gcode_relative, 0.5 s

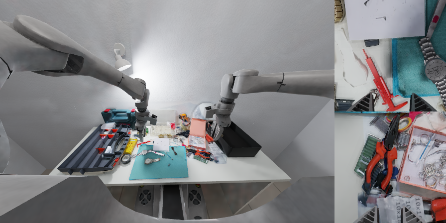R 189 -269 155, 0 0 -100, 100 -4 0, 26. L 255 201 76, 1 11 -99, -100 8 -1, 44. Base. Camera -238 24 585, 86 0 -50, 0 -100 0

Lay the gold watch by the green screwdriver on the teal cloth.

T2 G91 G1 X49.0 Y19.0 Z0.5 A2.4 B0.0 C-2.1 S49.1
